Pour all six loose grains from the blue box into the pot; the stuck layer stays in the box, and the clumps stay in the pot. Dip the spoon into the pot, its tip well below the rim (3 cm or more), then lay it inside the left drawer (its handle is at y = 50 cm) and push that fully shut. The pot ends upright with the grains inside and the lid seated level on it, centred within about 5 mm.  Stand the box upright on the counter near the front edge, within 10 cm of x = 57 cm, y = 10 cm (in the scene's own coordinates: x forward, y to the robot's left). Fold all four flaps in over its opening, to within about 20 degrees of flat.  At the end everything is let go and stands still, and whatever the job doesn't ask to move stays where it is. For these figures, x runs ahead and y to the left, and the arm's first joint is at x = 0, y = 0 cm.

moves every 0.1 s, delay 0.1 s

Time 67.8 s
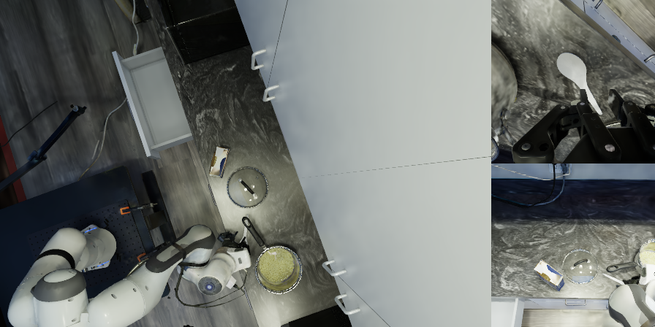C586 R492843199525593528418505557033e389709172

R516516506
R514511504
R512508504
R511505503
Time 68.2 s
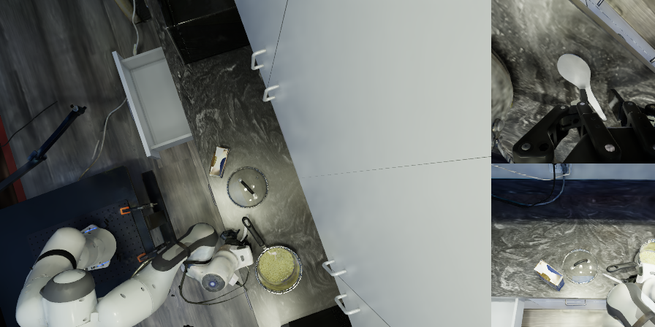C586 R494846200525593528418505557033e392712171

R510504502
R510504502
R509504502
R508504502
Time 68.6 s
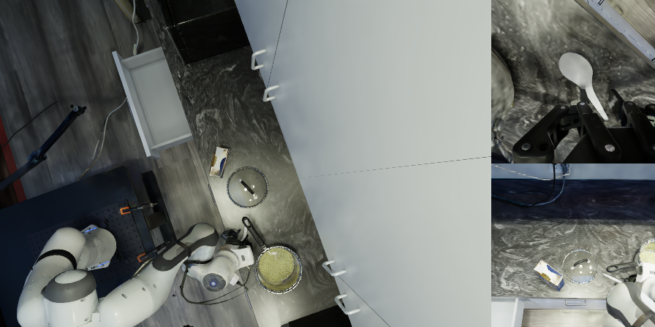C586 R495847200525593528418505557033e393712171

R506504502
R503503501
hold
hold
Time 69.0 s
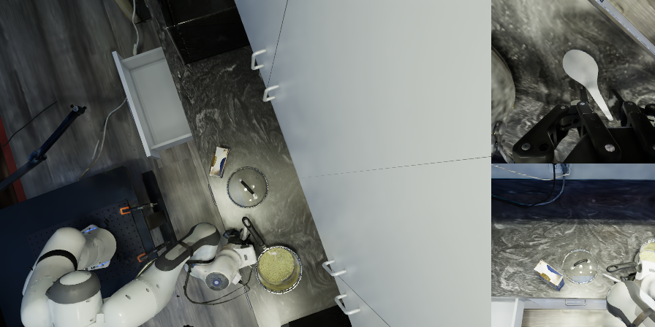C586 R497848201525593528419504558033e395714170

R499498499
R499498499
R499498499
R498498499
R498498499
R498498499
R498498500
R498498500
R498498499499499500467
R498498499499499500467
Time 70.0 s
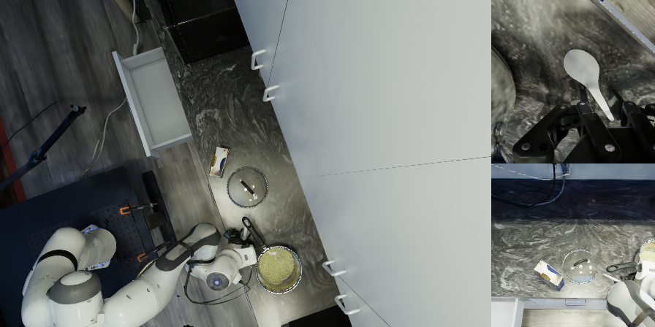C586 R497848201525593528419504558032e395714170

R498499500499499500470
R498500500500500500480
R496502500500500501490
R496503500
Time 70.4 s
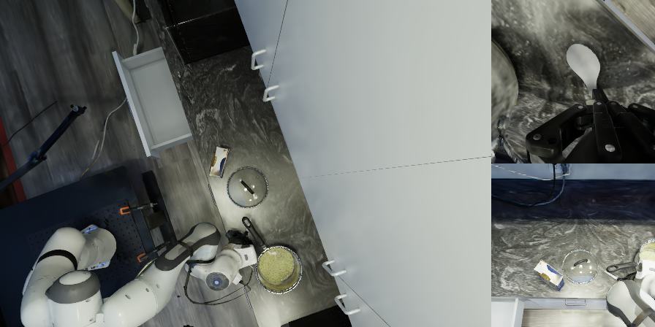C586 R498847201526592528419505558001e395714170

R497502500
R498501500
R498501500
R498501500
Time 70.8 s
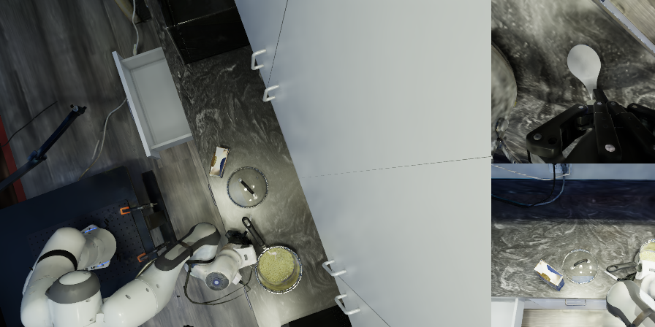C586 R497847201525593528419505558000e394714170

R498501500
R498501500
R498501500
R498496500
R498491500
R498478499
R499465499
R487458484496507501500
R473456470493513503500
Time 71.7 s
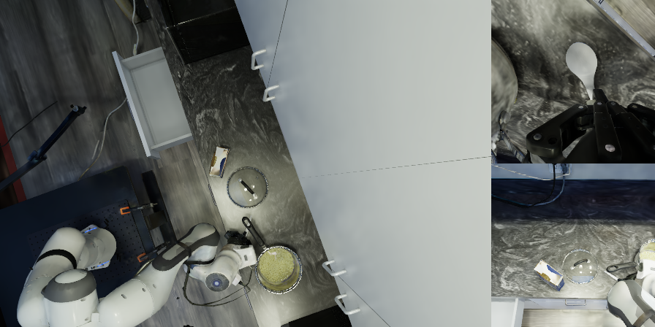C586 R496844200524593527418504558000e391711172

R458458453491521504500
R448461441489526505500
R467450443495532497500
R489439449502537489500
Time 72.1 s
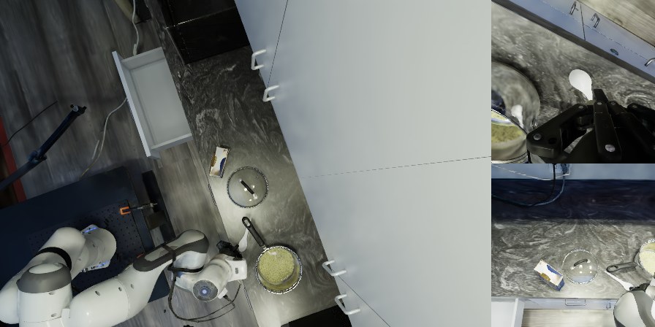C586 R487833187524596516432505573000e379703178

R522434464508538479500
R546435473511537472500
R566449481510535472500
R578462485510532474500
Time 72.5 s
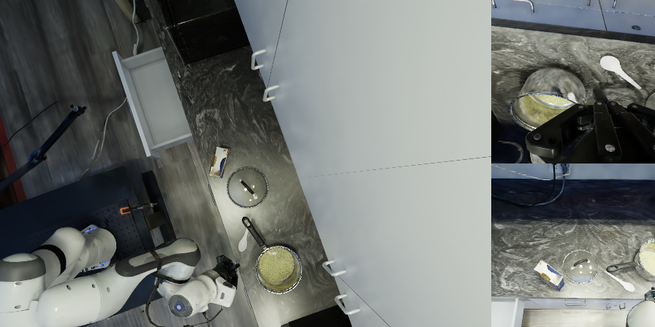C586 R492815175546588508465510593000e368698183

R584477491510527478500
R589489494510524480500
R591499492509521483500
R591504491507520484500
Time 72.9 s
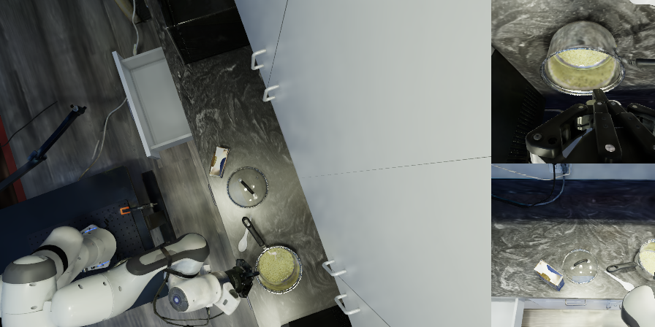C586 R510805171565576499495506600000e375701182

R583509492504516486500
R574512493503514487500
R554512494501510491500
R537509495501506494500
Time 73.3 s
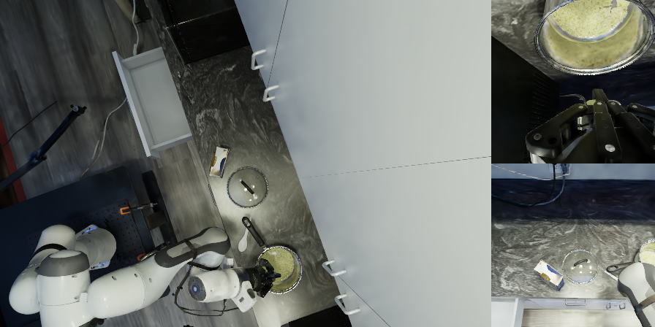C586 R528806170573568491511501599000e390709184

R525505496500504496500
R518501497500502497500
R514500497500502497500
R512501499
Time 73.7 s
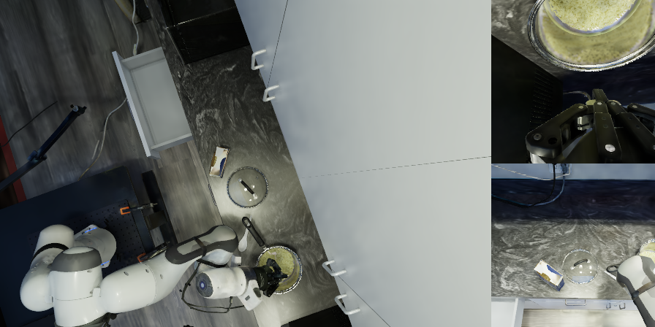C586 R533808169574566489514500599000e395712185

R510503499
R508504501
R505503501
R502501501
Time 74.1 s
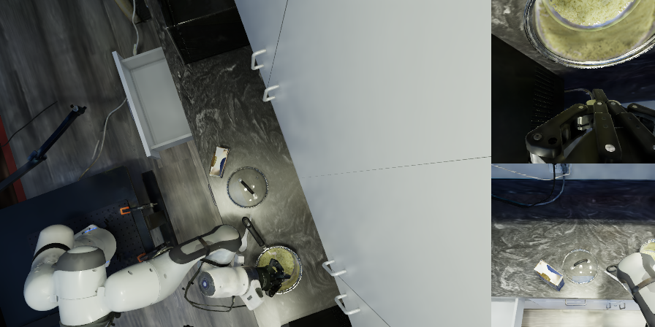C586 R536808168575565488516499599000e397714185

hold
R499498499
R498498499
R498499499
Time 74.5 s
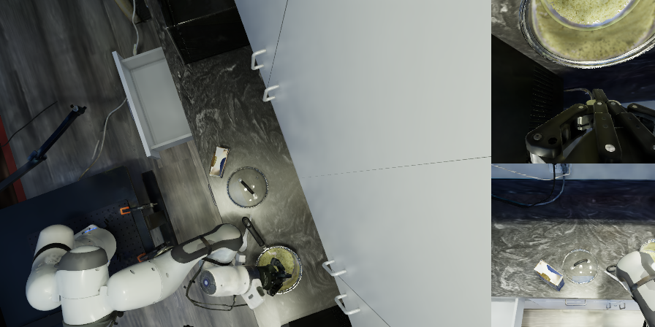C586 R537808169576564488516500599000e398715185

R497499499
R497499499
R497499500
R497499500
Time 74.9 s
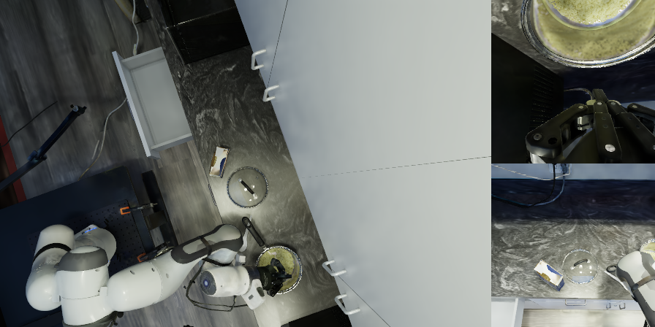C586 R537808168576564488516500599000e398715185

R498499501
R498499501
R482498506499493506533
R467497510498487511533
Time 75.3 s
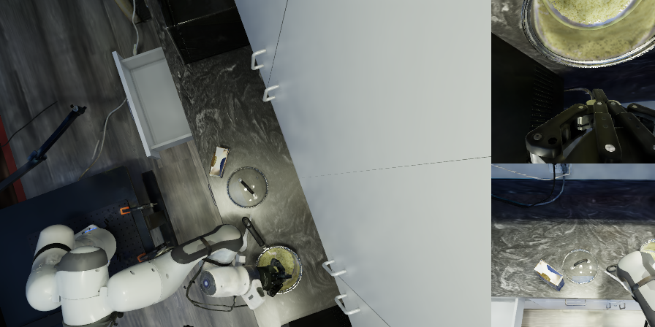C586 R536808168576564488515500599002e397714184

R443502523495475519530
R425505532492465525521
R412513539490457526512
R406521541489453525500
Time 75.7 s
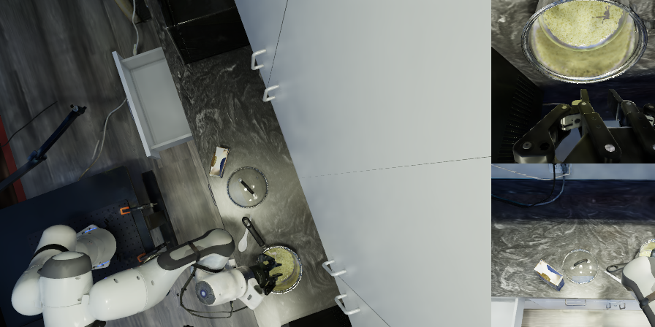C586 R525810176565576503490505599032e389708182

R411532542490449522500
R419542542491447520500
R437544534493455515500
R453544527494464511500
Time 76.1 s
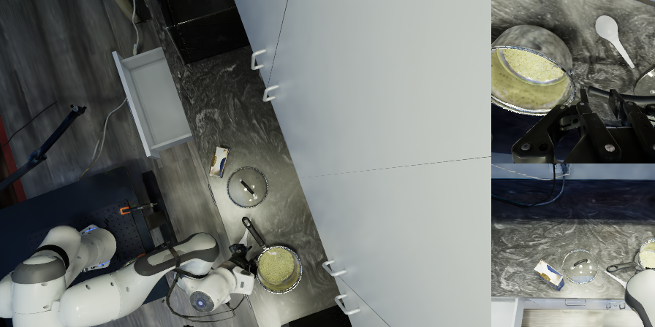C586 R502818190539589523441506581034e378702181

R472531514496478507500
R485520505497488504500
R494512498498495503500
R497507495499497502500
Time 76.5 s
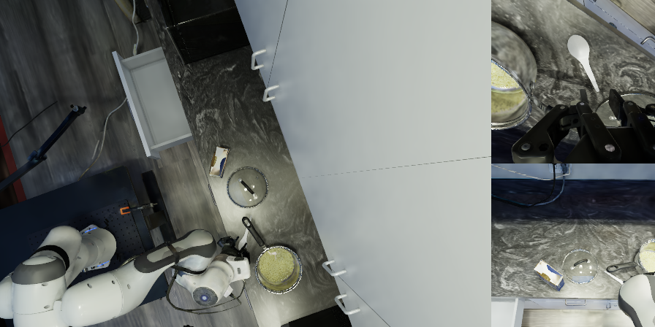C586 R493826196528592528424504564034e378702181

R498506495
R499506495
R500505496
R501504498
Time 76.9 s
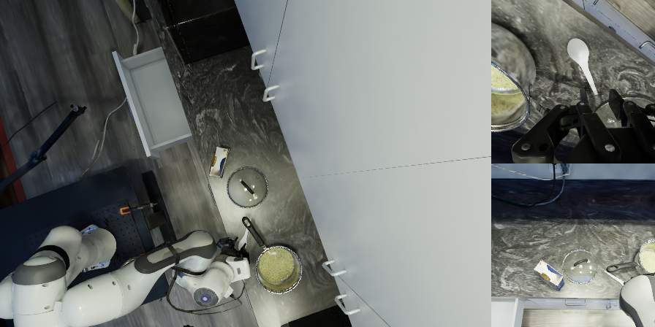C586 R492827195527592528422504563034e378702181

R502502500
R502500501
R503499501
R503498501
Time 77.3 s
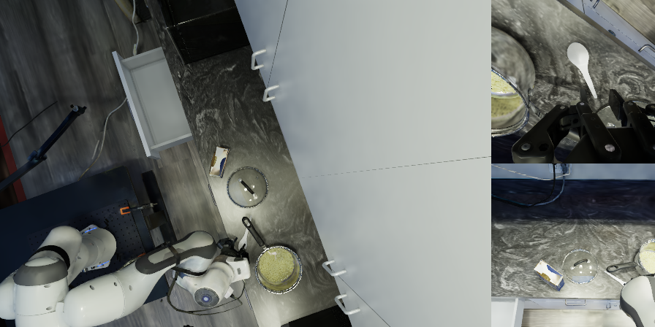C586 R492828195526593528422503562034e379703180

R502499501
hold
hold
hold
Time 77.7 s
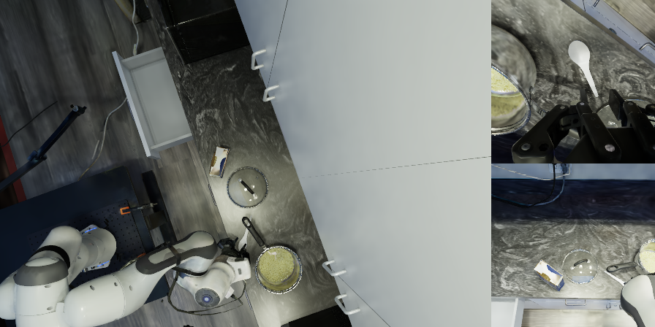C586 R492827195526592528422503562034e379703180

hold
hold
R503511503
R506522507499501500500
R510536510
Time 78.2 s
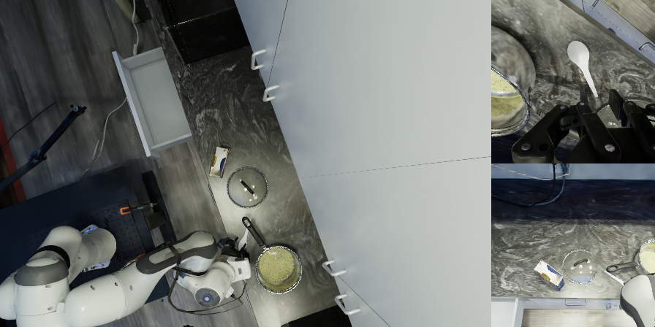C586 R492828195525593528422502563034e380703180

R514546513
R516547513
R517544512
R516534509
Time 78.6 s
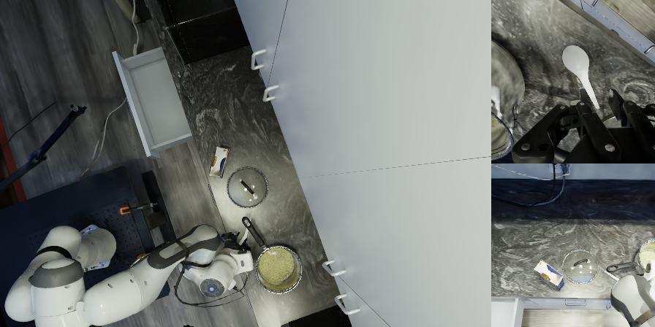C586 R494840199524593527422502563034e388708179

R514526507
R512518504
R510513503
R508508501
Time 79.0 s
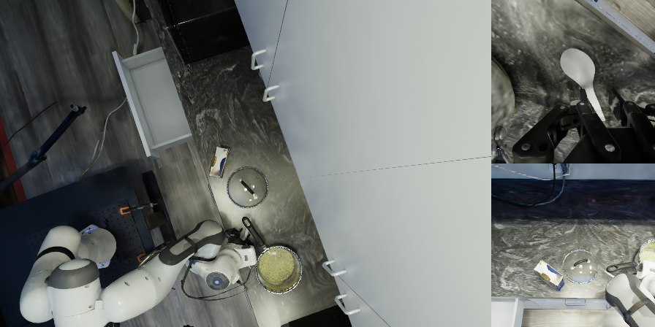C586 R497848201524593528422501563034e395713177

R505505500
R503503499
R503501498
R503501498
